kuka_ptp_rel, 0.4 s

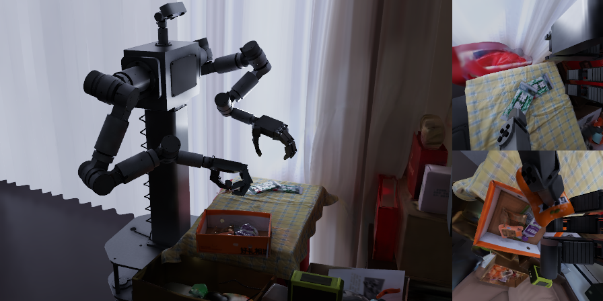R joints -107 68 -141 132 137 39 17, 372 -228 138, 7 -21 -98, -100 -5 -6, 0, tips -63 -92 106, -61 -97 122, -34 -105 112, -6 -90 63. L joints -17 103 -149 120 -25 -104 58, 416 183 169, -10 -2 -99, 97 24 -10, 97, tips -59 61 142, -81 169 130, -60 196 128, -11 105 32. Camera 907 -1738 897, -32 88 -34, 94 35 0

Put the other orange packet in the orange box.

R: PTP_REL {A1 -3.00, A2 -4.18, A3 4.74, A4 1.36, A5 -2.34, A6 2.91, A7 6.22}
L: GRIP(98.5)
